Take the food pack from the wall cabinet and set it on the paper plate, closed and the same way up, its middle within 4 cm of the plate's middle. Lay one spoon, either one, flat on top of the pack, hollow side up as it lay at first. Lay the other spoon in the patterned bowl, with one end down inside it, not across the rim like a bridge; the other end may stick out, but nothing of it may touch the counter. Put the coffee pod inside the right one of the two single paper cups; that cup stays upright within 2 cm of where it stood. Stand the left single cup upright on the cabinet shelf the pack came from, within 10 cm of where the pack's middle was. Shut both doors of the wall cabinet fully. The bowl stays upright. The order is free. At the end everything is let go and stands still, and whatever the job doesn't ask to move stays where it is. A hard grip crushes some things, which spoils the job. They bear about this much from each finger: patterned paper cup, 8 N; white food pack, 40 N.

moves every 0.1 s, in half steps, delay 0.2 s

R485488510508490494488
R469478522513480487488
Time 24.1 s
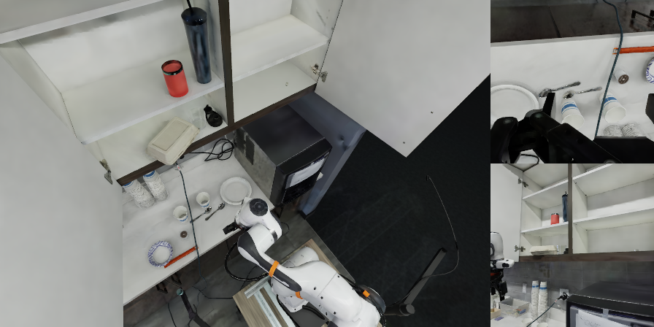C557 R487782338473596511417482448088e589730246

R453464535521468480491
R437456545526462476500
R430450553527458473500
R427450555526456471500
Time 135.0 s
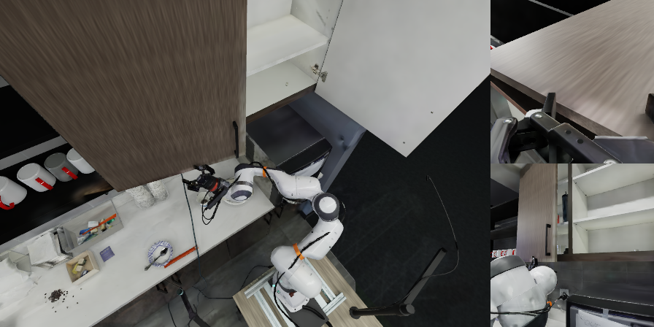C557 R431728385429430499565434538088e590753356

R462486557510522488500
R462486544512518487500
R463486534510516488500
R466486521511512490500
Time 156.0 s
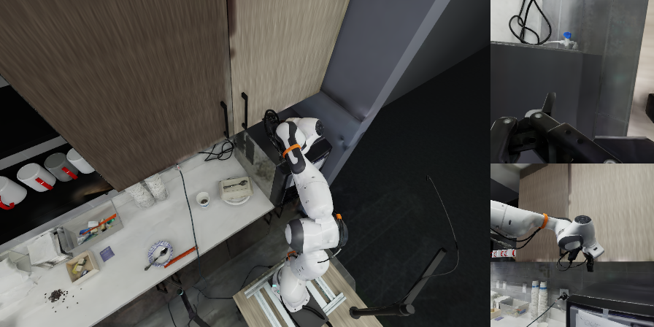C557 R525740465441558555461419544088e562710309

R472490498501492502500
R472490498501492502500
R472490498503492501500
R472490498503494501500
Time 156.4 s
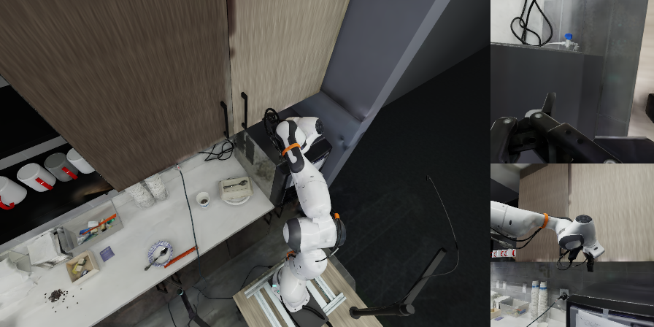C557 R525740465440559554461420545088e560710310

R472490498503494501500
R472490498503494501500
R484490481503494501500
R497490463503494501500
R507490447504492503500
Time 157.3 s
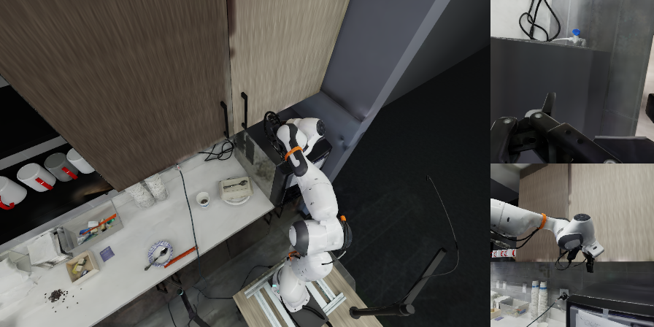C557 R529741462443562554459421546088e567710307

R488482450505490506500e573512463
R485484456505490506500
R481484458505490506500
R482484460504490504500
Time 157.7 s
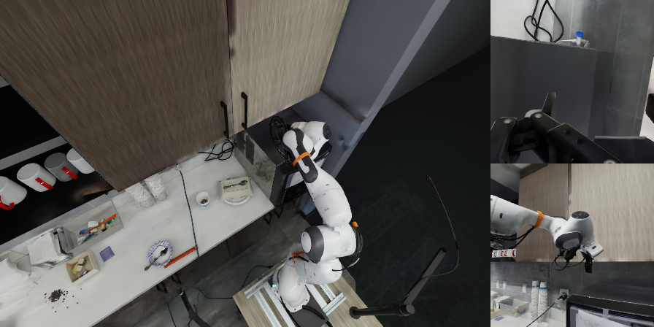C557 R533741457442561554460421546088e575711302

R483484462504492504500
R487484464505492502500e547512474
R485484470505492502500e541512479
R481484471505492502500
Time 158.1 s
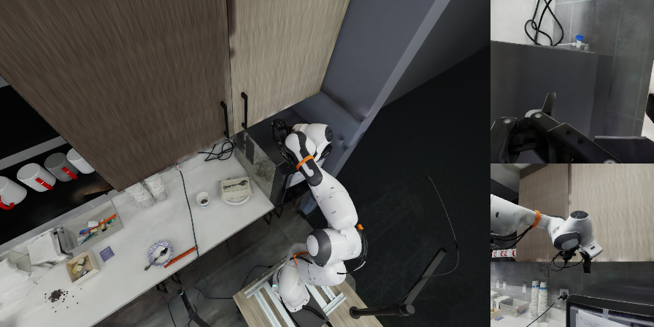C557 R534741454441560554460420546088e580712300

R477482476504492504500
R474482479504492504500
R472482480504492504500
R473482482505492502500
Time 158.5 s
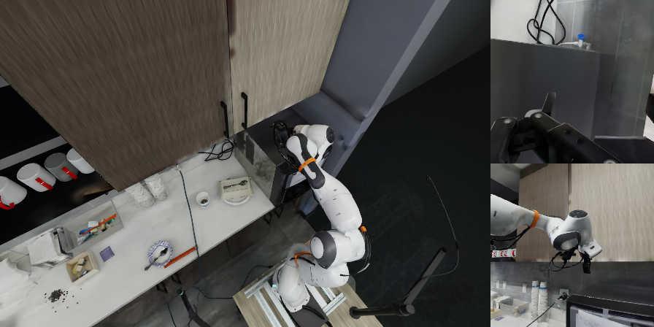C557 R535741453441560554460420546088e583713299

R479484484505492502500
R487490488503494501500
R496496493
hold
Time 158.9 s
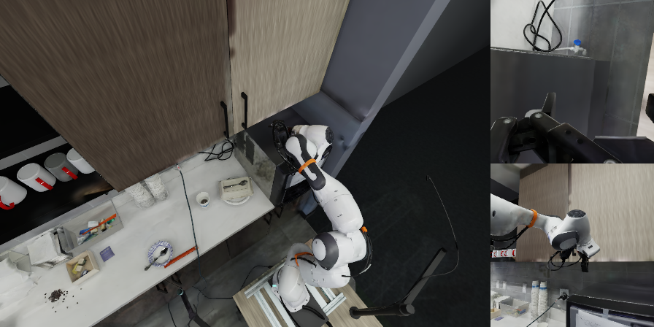C557 R532739451439559553460419544088e584713298

hold
hold
hold
hold
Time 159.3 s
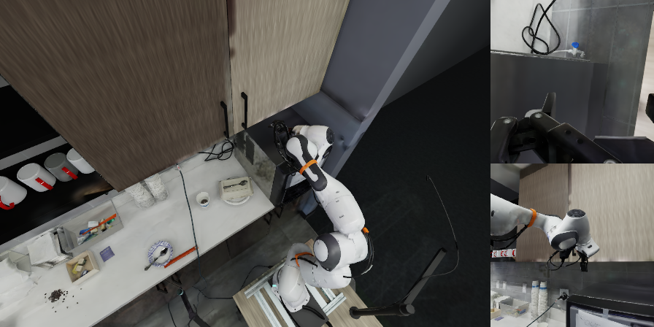C557 R532739450438558553460419543088e585713298

hold
hold
hold
hold
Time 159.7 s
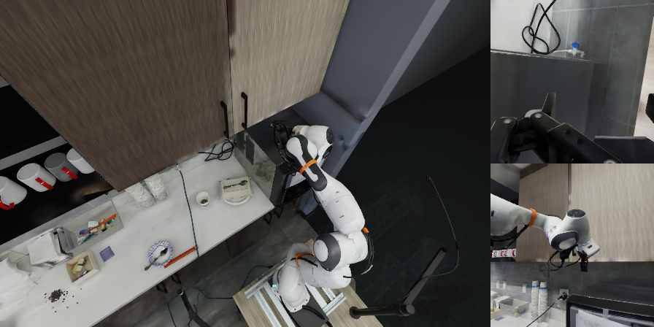C557 R532739450438558553460419542088e585713298

hold
hold
hold
hold
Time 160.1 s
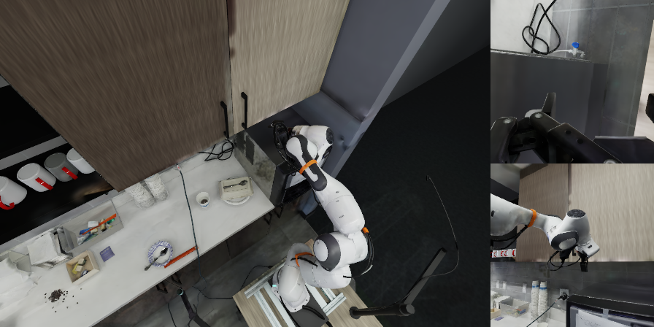C557 R532739450438558553460419542088e585713298

hold
hold
hold
hold
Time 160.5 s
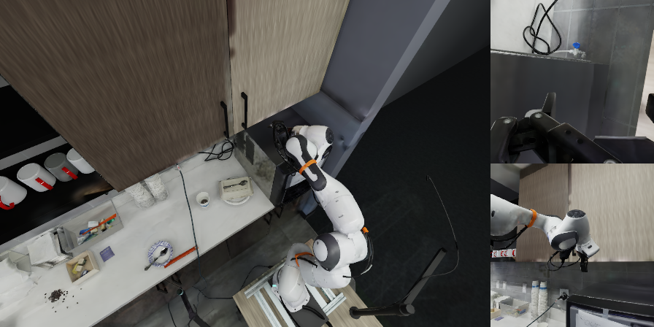C557 R532739450438559552459419543088e585713298

done
